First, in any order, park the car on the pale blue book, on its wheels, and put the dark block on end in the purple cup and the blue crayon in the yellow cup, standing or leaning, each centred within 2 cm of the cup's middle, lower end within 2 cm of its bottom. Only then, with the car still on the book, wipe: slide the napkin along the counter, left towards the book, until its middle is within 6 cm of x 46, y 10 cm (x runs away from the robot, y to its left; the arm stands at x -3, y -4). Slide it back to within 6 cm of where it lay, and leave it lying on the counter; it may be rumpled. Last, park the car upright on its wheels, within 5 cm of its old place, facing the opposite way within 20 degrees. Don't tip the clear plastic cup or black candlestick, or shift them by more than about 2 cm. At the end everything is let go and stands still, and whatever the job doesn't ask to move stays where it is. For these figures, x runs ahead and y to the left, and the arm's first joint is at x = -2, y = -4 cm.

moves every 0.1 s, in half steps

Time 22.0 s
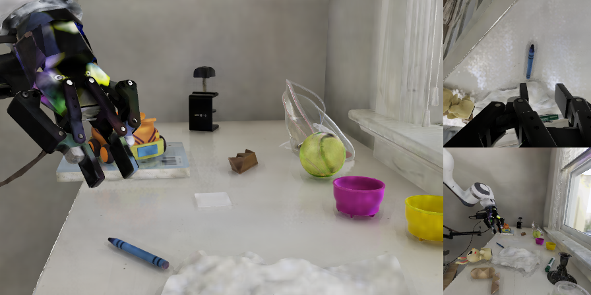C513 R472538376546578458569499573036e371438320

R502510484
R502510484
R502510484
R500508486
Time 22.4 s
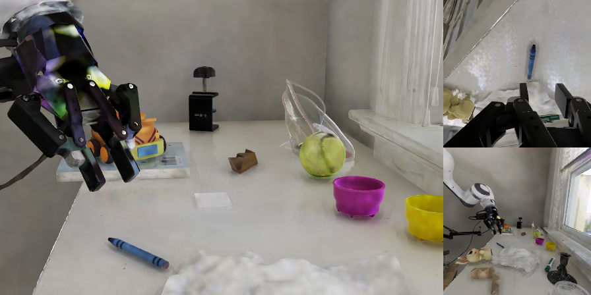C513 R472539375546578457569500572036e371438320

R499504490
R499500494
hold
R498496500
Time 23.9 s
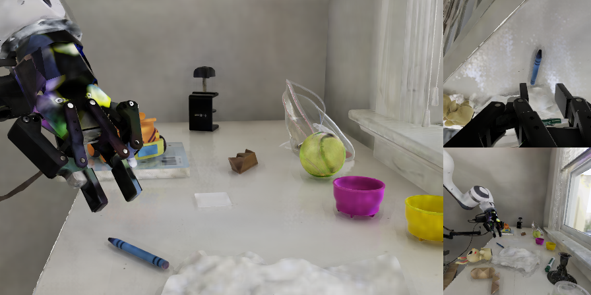C513 R473545372547577458568499574036e371438322

R507576495
R504562503
R503550506
R503532506500502502464
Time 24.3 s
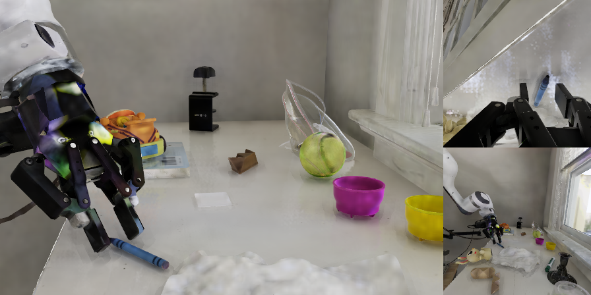C513 R474553371547577458567500574035e375437325

R503520506500502502464
R503512506500502500467
R501514506502504500477
R501514506502504500486
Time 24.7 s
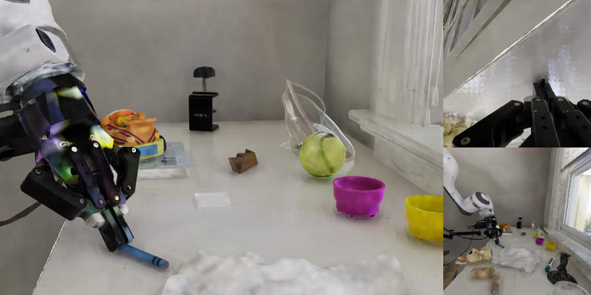C513 R474554371547577458567499574006e376437325

R501514504502504502494
R501506504500502502495
R501496504500502502495
R505474505501502504495
R511450506503500506495
R535440511506496513495
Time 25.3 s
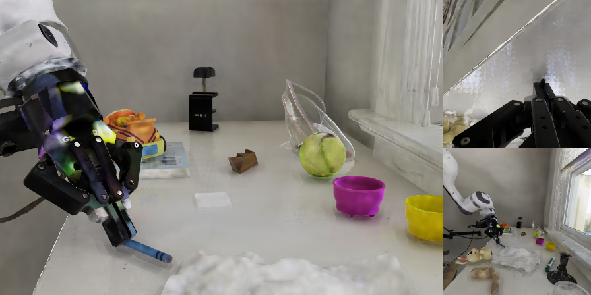C513 R475551372548578459567499574006e376437325

R557438512509494521495
R573444514513492526495
R580452517514490530495
R584462522516488530495
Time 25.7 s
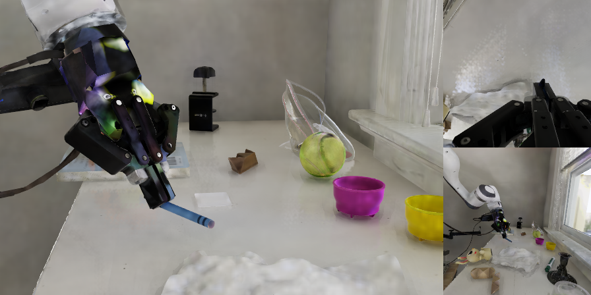C513 R485542373542584465563500577006e377437323

R585468526516486532495
R587470530516486532495
R588470532516486532495
R590470533516486532495
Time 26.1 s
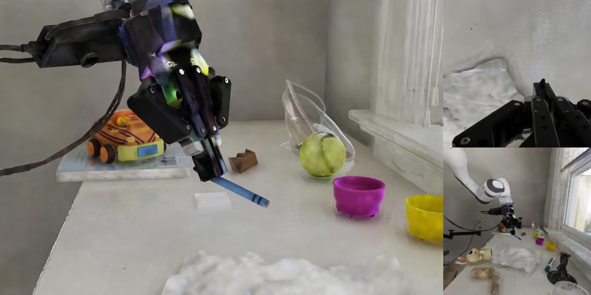C513 R497537375534591475558501582006e385436325

R592470533516486532495
R591470531514486534495
R589470530514486534495
R587472530514486534495
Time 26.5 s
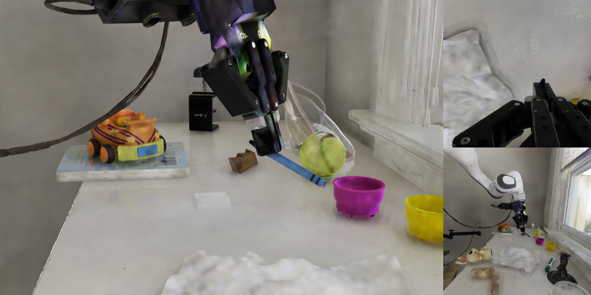C513 R511531377524596485552501585006e396437328

R586474532514486534495
R588480532513484536495
R590486533513484536495
R590496534514484534495
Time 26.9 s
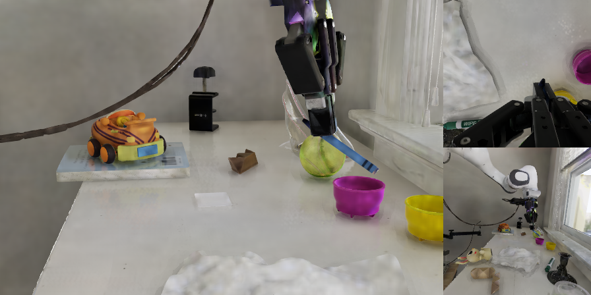C513 R524528379513599492546501589006e408439333

R584504534514486532495
R568508534512488528495
R554512532511488526495
R542510530509488523495
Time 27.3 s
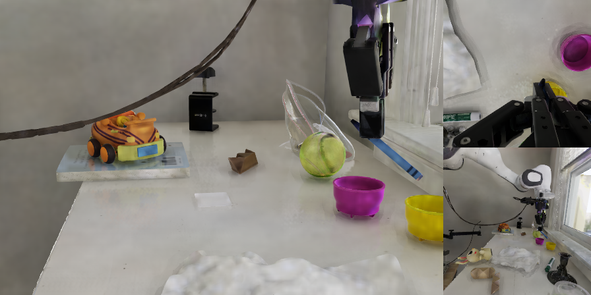C513 R535529380504600497542501591006e421444338

R532508529509490521495
R526506528507490519495
R521506527508492517495
R513504526508492515495
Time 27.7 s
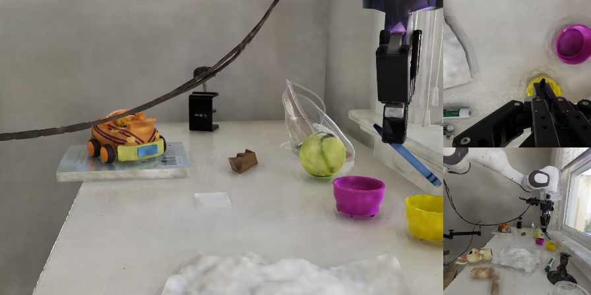C513 R540530381499600499540501592006e428448340

R511504526508494515495
R509504523508494515495
R507504523508492515495
R503504523506492513495
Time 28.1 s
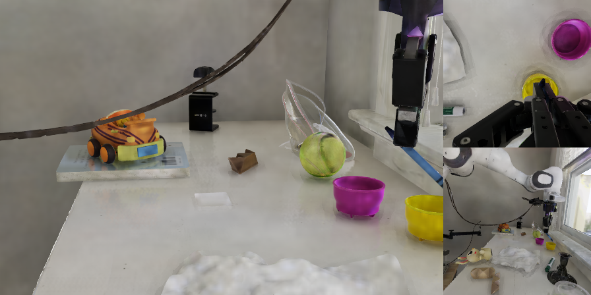C513 R543531381497600501539500592006e432451341

R497502522504494513495
R493500523505496511495
R489498523505496511495
R487498522505496511495
